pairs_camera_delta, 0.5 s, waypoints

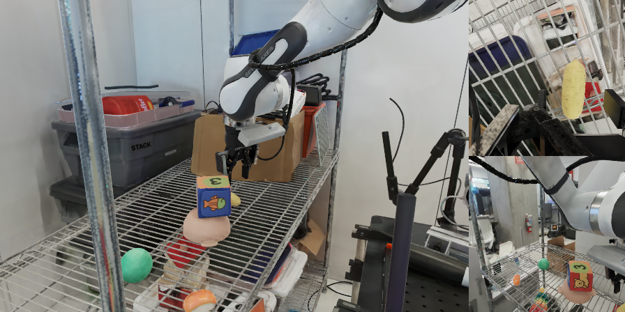R 6 66 1028, -4 91 41, -75 24 -61, 62. Camera 469, 0 -95 -31

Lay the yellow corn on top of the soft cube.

position x=-13 y=+5 z=+10 rotation rx=-0.2 ry=-1.2 rz=+2.5 grip=-1
